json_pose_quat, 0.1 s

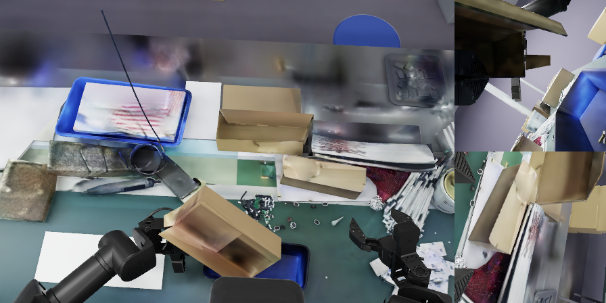R 377 -343 172, 79 21 -58, 28 -96 3, 108. L 281 -3 198, 1 -100 9, 86 -4 -50, 3. Camera 41 44 1284, 41 1 -91, 5 -100 1
{"right": {"position": [0.377, -0.343, 0.172], "rotation": [0.052, -0.879, -0.133, -0.456], "gripper": 0.108}, "left": {"position": [0.281, -0.003, 0.198], "rotation": [0.371, 0.333, 0.586, -0.639], "gripper": 0.003}}

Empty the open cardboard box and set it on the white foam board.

{"left": {"position": [0.280, 0.009, 0.207], "rotation": [0.312, 0.301, 0.627, -0.647], "gripper": 0.000}}
